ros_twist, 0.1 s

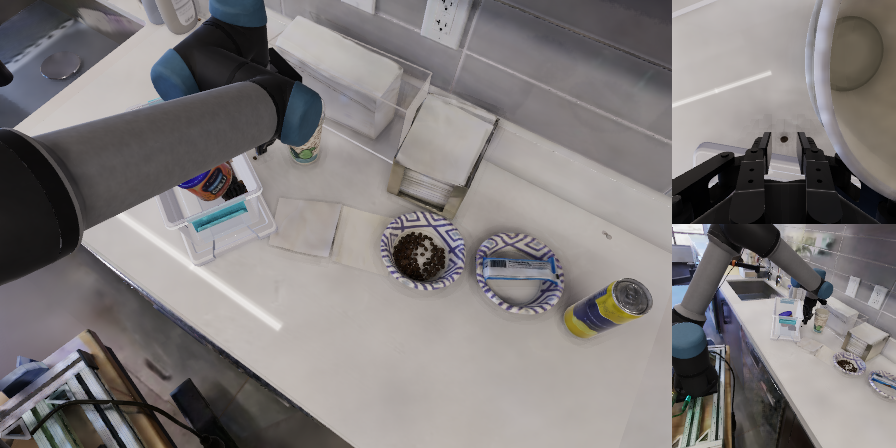R 603 252 46, -8 2 -100, -21 -98 0, 24. Camera 302 -206 725, 35 29 -89, 65 -76 0

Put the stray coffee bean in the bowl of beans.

twist: {linear: {x: 0.000, y: 0.000, z: 0.000}, angular: {x: 0.00, y: 0.00, z: 0.00}}
gripper: {position: 0.024}
